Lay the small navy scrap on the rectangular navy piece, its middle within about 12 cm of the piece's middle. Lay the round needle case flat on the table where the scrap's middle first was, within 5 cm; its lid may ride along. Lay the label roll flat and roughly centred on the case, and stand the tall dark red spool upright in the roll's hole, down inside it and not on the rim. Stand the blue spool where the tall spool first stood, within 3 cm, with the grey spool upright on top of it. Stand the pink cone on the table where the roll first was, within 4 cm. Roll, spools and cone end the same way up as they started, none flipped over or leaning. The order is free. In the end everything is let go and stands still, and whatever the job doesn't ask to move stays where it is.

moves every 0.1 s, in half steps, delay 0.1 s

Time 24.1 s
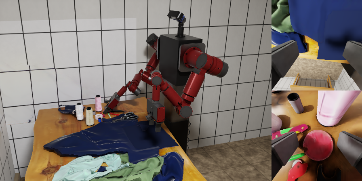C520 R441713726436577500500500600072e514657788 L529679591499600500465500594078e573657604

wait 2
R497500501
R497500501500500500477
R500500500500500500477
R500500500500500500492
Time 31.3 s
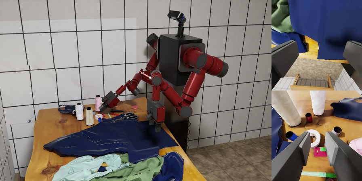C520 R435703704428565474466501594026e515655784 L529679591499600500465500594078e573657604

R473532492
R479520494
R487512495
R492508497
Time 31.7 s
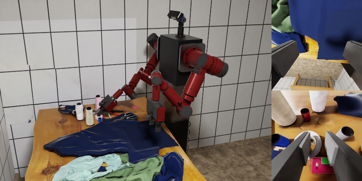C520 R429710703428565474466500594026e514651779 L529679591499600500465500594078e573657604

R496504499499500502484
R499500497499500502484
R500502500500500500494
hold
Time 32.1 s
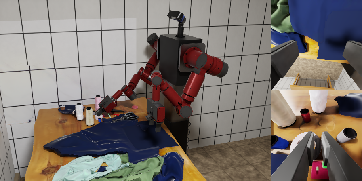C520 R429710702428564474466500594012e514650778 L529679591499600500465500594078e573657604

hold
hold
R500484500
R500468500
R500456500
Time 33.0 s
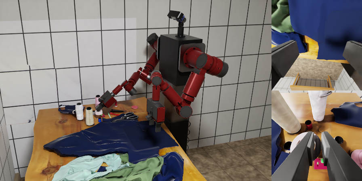C520 R429700702428564474466501594012e512652781 L529679591499600500465500594078e573657604

hold
R517486512500496500495
R533474525500492500506
R558466545500486500500
R577456558500482500500
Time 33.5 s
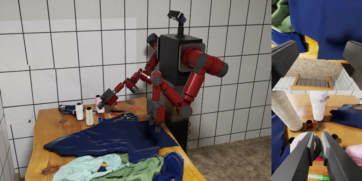C520 R434696705429564470461500592012e513656788 L529679591499600500465500594078e573657604

R591466567499476497500
R599476572499472497500
R602490577500470500500
R602500575500468500500e567534607
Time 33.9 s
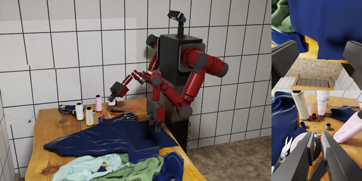C520 R454688719436564457444500583012e522667808 L529679591499600500465500594078e573657604

R604510578501468498500e573522610
R606516577501470498500
R602532577503472499500
R599544574503474499500
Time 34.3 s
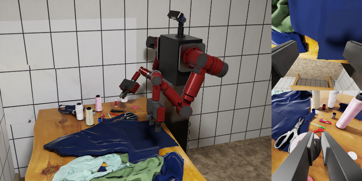C520 R476689734448563443426500567012e536671832 L529679591499600500465500594078e573657604

R584562567503482499500
R572574558503488499500
R546566536503494497500
R521554518
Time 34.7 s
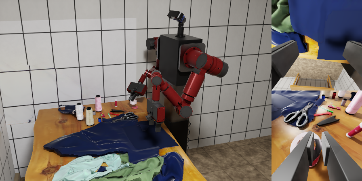C520 R492701746456563437418500557013e548666853 L529679591499600500465500594078e573657604

R506532506
R502522505
R501514503
R500510500
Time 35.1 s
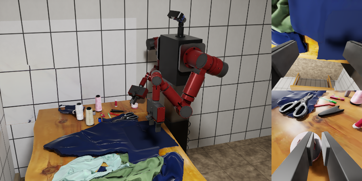C520 R494707747456564437418500557013e551664855 L529679591499600500465500594078e573657604

R500504500500500500514
R500500500500500500513
hold
hold
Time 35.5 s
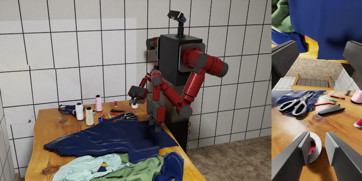C520 R494708747457565437418500557026e551664855 L529679591499600500465500594078e573657604

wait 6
R495474502
R490448505
R446446525512506491507
R406454542523510483507
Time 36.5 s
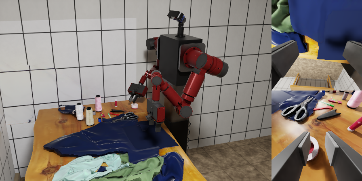C520 R491702750457567440419501558028e546664854 L529679591499600500465500594078e573657604

R391456541522510487511
R394466540521510489509
R421476529513506492500e407474492
R445480516e437472509
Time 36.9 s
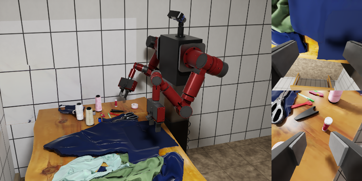C520 R472696759463581455423501564042e524664849 L529679591499600500465500594078e573657604

R470494512
R490498505
hold
hold
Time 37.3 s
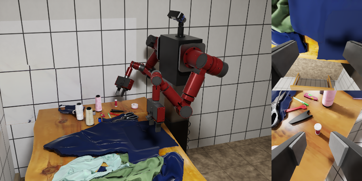C520 R467695760463581456423500564042e517661850 L529679591499600500465500594078e573657604

hold
R491514490501500498500
R482528481
R478534473
R477538470
R481530476e475492487
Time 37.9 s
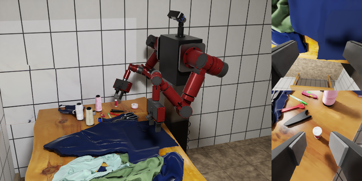C520 R463701756463582456423500564042e515661847 L529679591499600500465500594078e573657604

R487522483e472488494
R488514493
R492510493
R497506497500500500472
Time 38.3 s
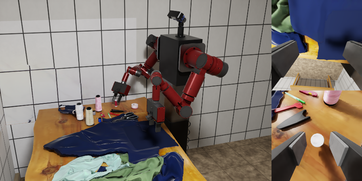C520 R460705753463582456423500564042e512660845 L529679591499600500465500594078e573657604

R501502498500500500472
R500500500502500501487
R500500500500500500495e493494502
R500500500500500500495
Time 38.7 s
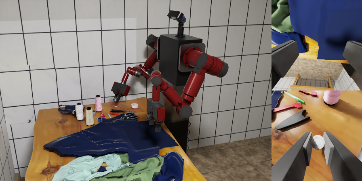C520 R460705752463582456423500564019e512660845 L529679591499600500465500594078e573657604

R499500502500500500495
R501484498500500500505
R500468500
R499452497
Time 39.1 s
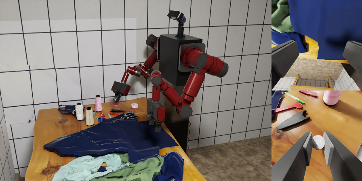C520 R460703753463582457423500564019e511659845 L529679591499600500465500594078e573657604

R499446497
R499466497
R499488497
hold
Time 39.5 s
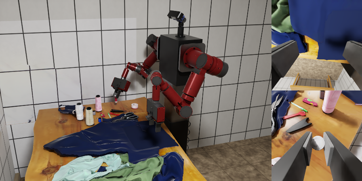C520 R460695752463582456423500564019e508658844 L529679591499600500465500594078e573657604

hold
hold
R518488496
R536478494500496500500
R567474486498490499500
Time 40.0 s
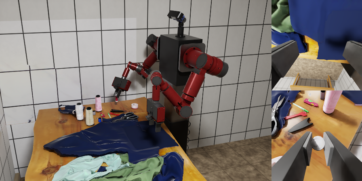C520 R462693752463582456423500564019e508658844 L529679591499600500465500594078e573657604

R590474482500488500500
R607488479500484500500
R615500476498482499500
R602516482499486497500e588546475
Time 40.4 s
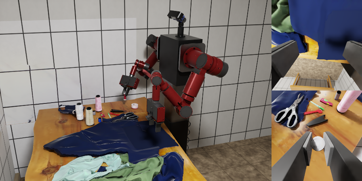C520 R482689749467582453417499556019e513662842 L529679591499600500465500594078e573657604

R589524483499490497500
R564524487499494496500
R544520490e527506501
R520510497
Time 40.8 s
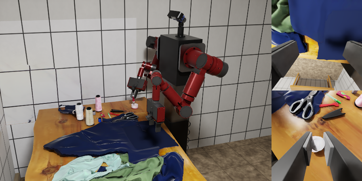C520 R497693746471582450414500551019e530669838 L529679591499600500465500594078e573657604

R506504500
hold
hold
R501518503
R501536503
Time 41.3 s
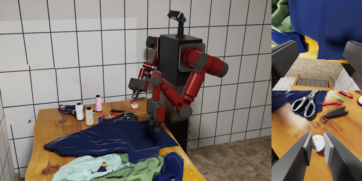C520 R499695745471582450414500550019e530669839 L529679591499600500465500594078e573657604

R502538505
R501530503
R502520501e491494512
R501514503e488494510
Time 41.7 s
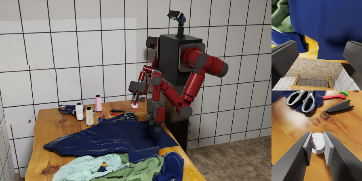C520 R499701745472582450414501550019e532668842 L529679591499600500465500594078e573657604

R497510501
R500508500
R500504500500500500524
R499500502500500500524
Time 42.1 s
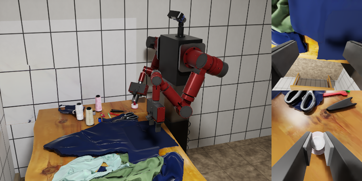C520 R499703745471582450414500550025e531668843 L529679591499600500465500594078e573657604

R500500500500500500510
hold
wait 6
R498478499
R495456496
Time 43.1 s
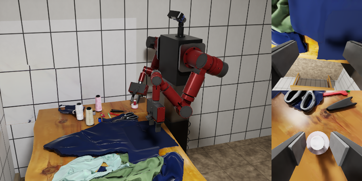C520 R499703746472582451414500550042e530668842 L529679591499600500465500594078e573657604

R462460463494500504500
R434474436492502505500
R418492426489504507500
R412504419486504510500
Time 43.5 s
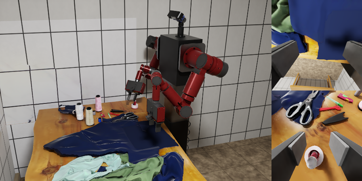C520 R490697737469579448414501551042e524668835 L529679591499600500465500594078e573657604

R412510421487504512500
R412510421485504512500e458488457
R412512419483504511500e459486455
R409512422485504512500
